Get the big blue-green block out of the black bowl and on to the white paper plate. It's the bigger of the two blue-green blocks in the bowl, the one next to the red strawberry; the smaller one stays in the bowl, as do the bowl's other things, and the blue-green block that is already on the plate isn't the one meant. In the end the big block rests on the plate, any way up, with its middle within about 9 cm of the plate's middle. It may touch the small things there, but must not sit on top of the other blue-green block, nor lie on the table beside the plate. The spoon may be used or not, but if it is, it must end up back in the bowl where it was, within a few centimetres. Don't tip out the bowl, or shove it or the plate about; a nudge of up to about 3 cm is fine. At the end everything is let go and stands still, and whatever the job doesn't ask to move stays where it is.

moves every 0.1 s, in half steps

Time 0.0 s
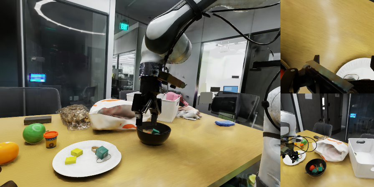C509 R510550370497597476439479423088e604434327

R506502517503484503495
R509504535506468506495
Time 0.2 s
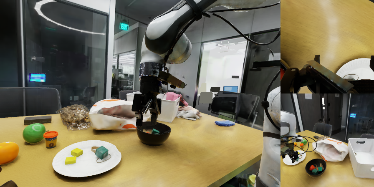C509 R510550370497597476440479423087e604434327

R516508562509454508491
R521512584512448511495
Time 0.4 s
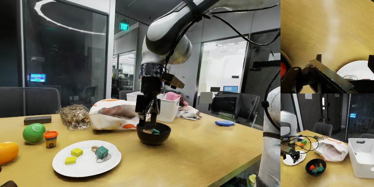C509 R512551373497597478451479415080e604434328

R522512600514446510491
R521512609514446510495
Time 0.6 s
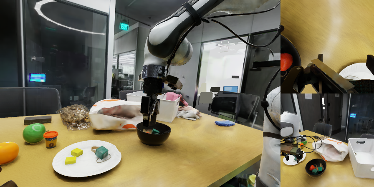C509 R514552379497598480463481409075e603434329

R513508586511460507495
R512508589511460507495
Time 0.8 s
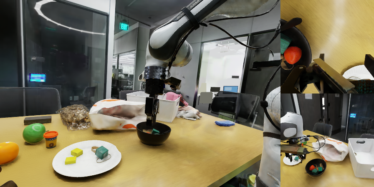C509 R516553385497598482473482405072e602434331

R512508595511456507500
R509506579510464505500
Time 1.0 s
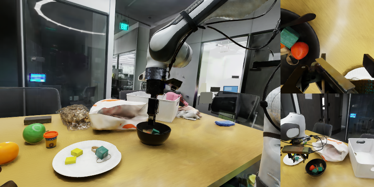C509 R517553390497599484483483403068e601434332

R511506587511460507495
R513506592511456509495
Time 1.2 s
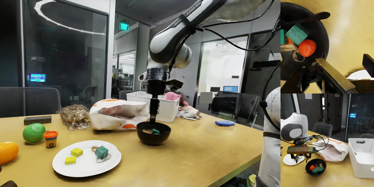C509 R518554395497599485492485402065e600434334

R509504575511464507500
R513504578510462505495
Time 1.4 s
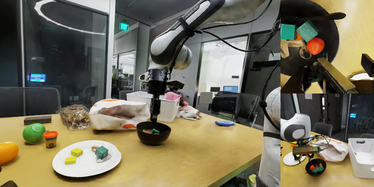C509 R519555399496599486501486401062e599434335

R511504574512460505495
R507504567510464505500
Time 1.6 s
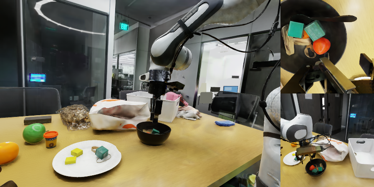C509 R520555402496599487508488401058e598434336

R508504565511464507500
R507502561511466507500
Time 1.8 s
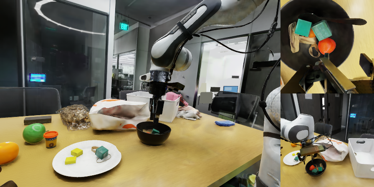C509 R521556406495599489518490402058e598434337

R508502556510466505500
R505500549509472503500
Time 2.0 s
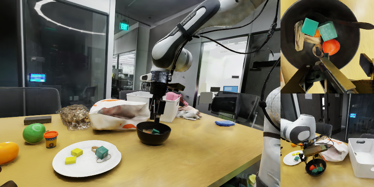C509 R521556408494599490526492404058e597434338

R504498545509472503500
R503498543510472505500
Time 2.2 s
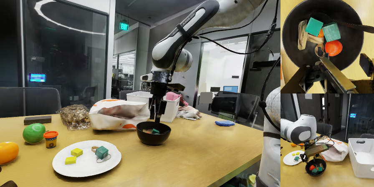C509 R522556410493599491532493405058e597434338

R503498543510470505500
R505498541510472505500
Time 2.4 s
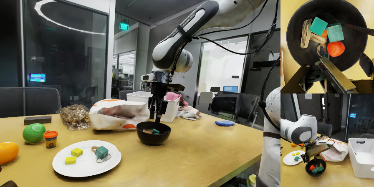C509 R522556412493599492538495408058e597434338

R503498537513464506500
R502498533513456508500
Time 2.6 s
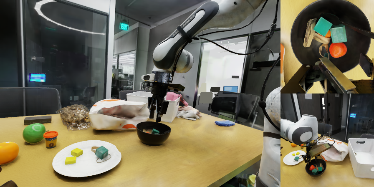C509 R522556413492599493545497411058e597434339

R502498527511464507500
R502500518508476504500
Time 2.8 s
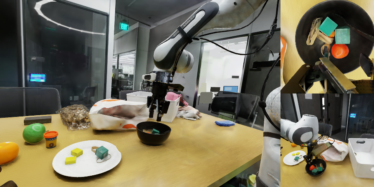C509 R522556415491599494553500415058e597434339

R500500513507486502500
R499502509505492503500
